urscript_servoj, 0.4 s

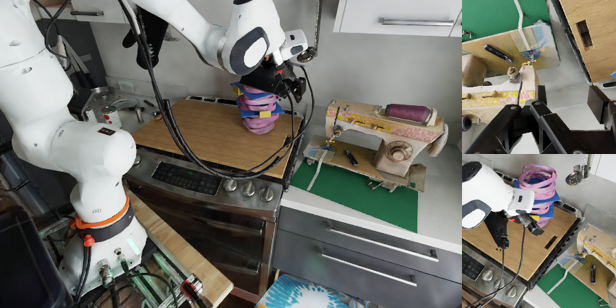R joints 28 -11 -45 -137 -9 165 -5, 593 -161 340, 56 -10 -82, 12 99 -4, 50. Camera -78 -518 646, 59 56 -59, 68 -73 -2
servoj([0.4918, -0.1887, -0.7793, -2.3994, -0.1560, 2.8774, -0.0874])
rq_move(110)

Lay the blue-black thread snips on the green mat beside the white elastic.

servoj([0.9400, -0.0546, -1.2193, -2.3518, 0.4532, 2.9540, -0.7126])
rq_move(111)
